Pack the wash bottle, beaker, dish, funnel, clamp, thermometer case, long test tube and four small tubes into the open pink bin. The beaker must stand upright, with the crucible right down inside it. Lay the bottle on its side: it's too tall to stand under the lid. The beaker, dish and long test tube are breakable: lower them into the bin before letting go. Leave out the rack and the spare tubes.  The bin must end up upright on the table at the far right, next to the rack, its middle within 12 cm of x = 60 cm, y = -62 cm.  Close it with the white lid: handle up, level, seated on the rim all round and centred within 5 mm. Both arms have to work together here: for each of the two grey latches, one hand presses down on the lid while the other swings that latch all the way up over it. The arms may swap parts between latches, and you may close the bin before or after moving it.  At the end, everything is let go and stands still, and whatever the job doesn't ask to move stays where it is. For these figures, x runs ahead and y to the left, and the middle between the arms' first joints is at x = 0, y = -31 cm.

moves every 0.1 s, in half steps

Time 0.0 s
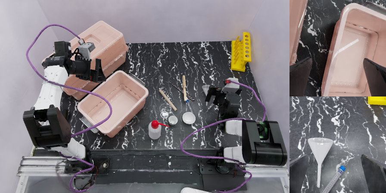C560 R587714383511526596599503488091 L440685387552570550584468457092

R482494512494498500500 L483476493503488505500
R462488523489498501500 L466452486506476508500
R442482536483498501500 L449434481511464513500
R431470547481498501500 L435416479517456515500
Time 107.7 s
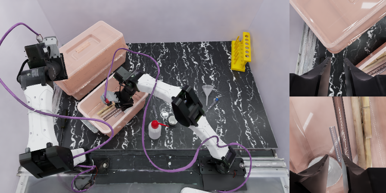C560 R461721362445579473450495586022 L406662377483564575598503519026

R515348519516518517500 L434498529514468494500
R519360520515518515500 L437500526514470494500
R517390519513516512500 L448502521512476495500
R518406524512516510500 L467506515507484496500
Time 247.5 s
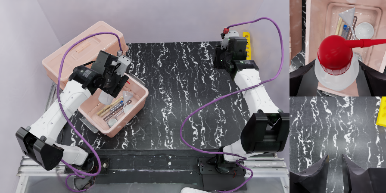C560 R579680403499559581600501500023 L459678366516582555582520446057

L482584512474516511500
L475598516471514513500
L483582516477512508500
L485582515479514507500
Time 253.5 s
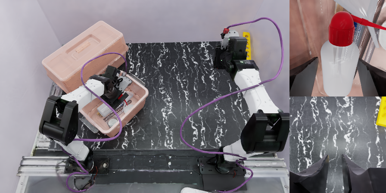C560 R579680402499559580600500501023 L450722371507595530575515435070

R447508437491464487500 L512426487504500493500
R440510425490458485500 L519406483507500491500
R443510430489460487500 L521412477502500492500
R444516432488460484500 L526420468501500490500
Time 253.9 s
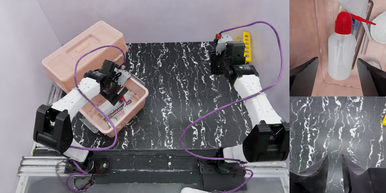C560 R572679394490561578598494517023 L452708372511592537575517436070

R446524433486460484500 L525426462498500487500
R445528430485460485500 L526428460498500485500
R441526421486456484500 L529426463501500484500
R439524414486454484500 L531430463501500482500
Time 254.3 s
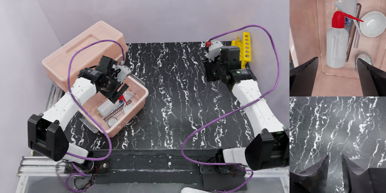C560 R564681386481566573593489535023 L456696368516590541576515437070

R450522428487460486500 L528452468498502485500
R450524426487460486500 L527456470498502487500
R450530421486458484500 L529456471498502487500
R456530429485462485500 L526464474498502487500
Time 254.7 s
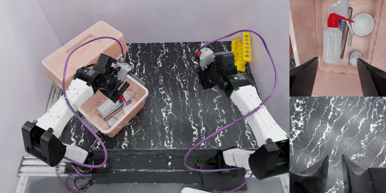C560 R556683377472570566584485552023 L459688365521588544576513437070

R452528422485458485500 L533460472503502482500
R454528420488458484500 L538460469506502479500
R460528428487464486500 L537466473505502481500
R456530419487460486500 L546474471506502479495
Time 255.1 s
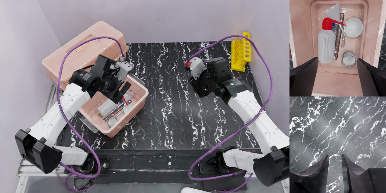C560 R549684368465574558572482567023 L463682361528583548576511436069

R459528418486458484500 L552482471507502475495
R467528426487464486500 L548490476506502479500
R463528419487460486500 L553502475509502476492
R466532415486460484500 L557510477510502474494
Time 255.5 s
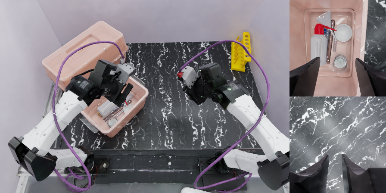C560 R543686359460577549558480579023 L469679357537578551576507435062

R471530425487464486500 L551516481508502477494
R467530418488460484500 L547514488508502477492
R472530415488460484500 L541512495510500478494
R478528425488466484500 L534516497509498484495
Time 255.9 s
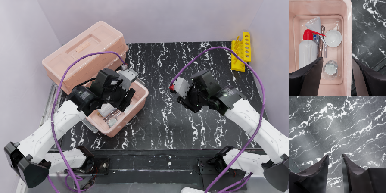C560 R536688349455581538541480589023 L474681352545572553575503434053

R478528417488462484500 L535526493509500484500
R480530415488462482500 L536532491509498484500
R486528423490466485500 L529534494506498485500
R484530417490464483500 L523520500505498489500
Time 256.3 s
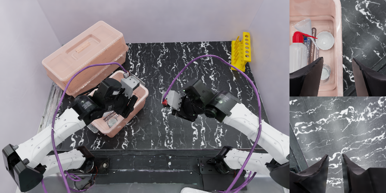C560 R531690338453584527522481596023 L478685349549568554574500432053

R489530416490464483500 L518504511505496491500
R494528426492468483500 L513502512504496495500
R494528417492464483507 L510508509
R497528416493464481507 L509510507
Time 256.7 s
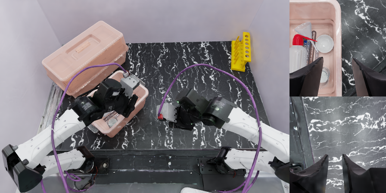C560 R527692328452586517504483598027 L479685350550566556575500434053

R499526423494466484505 L509510507
R501528417495464482506 L507510506
R505530418495464482506 L505510504
R508526427495470482500 L503510503
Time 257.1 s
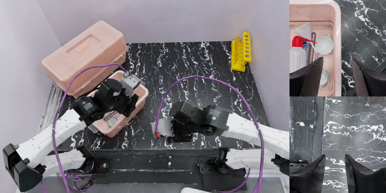C560 R523694316454588506484484597034 L479685350551565557575499434053

R508526419494466484506 L502508501
R511528418495466482505
R511528424495470482500
R513530418495468482506
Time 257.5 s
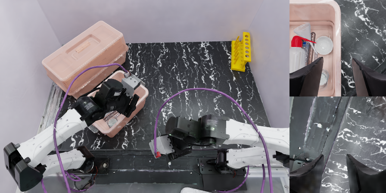C560 R521695304456590497464486592040 L480686351550565557575499434053

R515532419495468482506
R517532426497470482505
R519532420497468482506
R517532419497468482506
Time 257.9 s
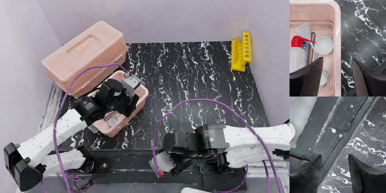C560 R521697292460591488448488584048 L480686351550565557575499434053

R516530428499472483500
R517532424499470483506
R516530421498468485506
R514526427498470487505
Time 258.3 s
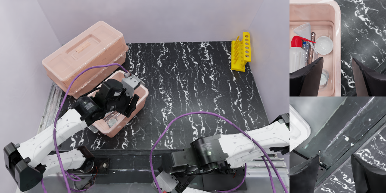C560 R522700279468593480432492573055 L480686350550565556575499434053

R514526421497468489507
R513526416497466489506
R512522420496468491500
R513522416496466491506
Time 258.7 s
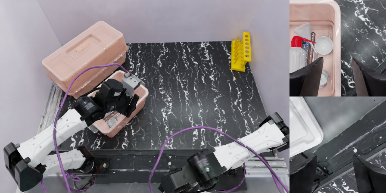C560 R523703268475594475420495560062 L480686350550565556575499434053

R512518414496466493506
R511514418495468495505
R510514413493466494500
R506510419493468496500
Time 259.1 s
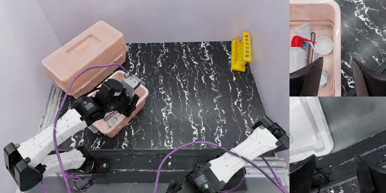C560 R525707257483594471411497546067 L480686350550565556575499434053

R506510421493470496500
R506506435495474496500
R505506447495478496500
R506504456497480497500
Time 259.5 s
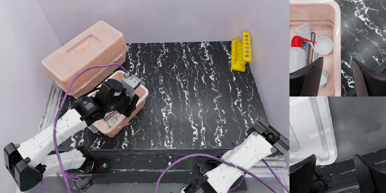C560 R525709248487594468407499536067 L480686350550565556575499434053

R508506459497480497500
R508506463497482497500
R507504467497484497500
R507504469497486497500
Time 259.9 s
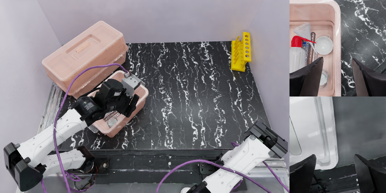C560 R526710244489594467405500530067 L480686350550565556575499434053

R507502469497486497500
R507504469497486497500
R508502473497488497500
R506500479499490498500
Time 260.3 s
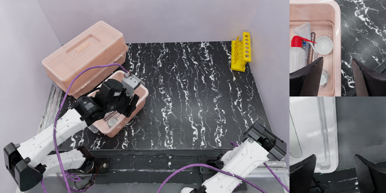C560 R526711242491594466404500526067 L480686350550565556575499434053

R507498483499492498500
R506498487499492498500
R505498489499494498500
R505500489499494498500
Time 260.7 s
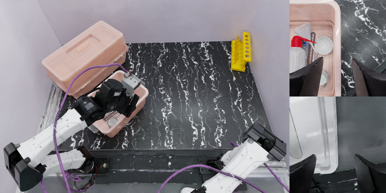C560 R526711241491593466403500525067 L480686350550565556575499434053

R507500491499494498500
R506500493
R505500497
hold
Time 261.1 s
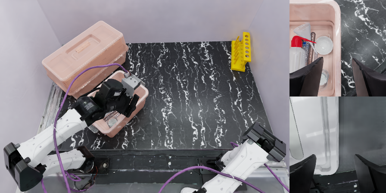C560 R526711240492593465403501523067 L480686350550565556575499434053

hold
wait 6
L500514500
L500528500
L500540500
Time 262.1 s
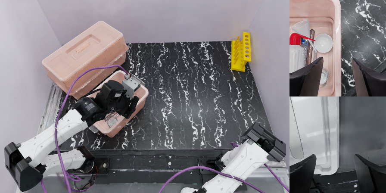C560 R527711240493593465403501523067 L479690349549568555575499434053

L505538505
L510530509507500491500
L511524512509502490500
L513522514509502490500
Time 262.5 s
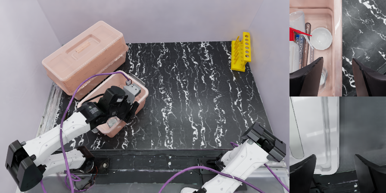C560 R527711240493593465403501523067 L478699348547570553575500434053

L515520515512500489500
L515504515512500489500
L515492515511500491500
L515478515509500490494
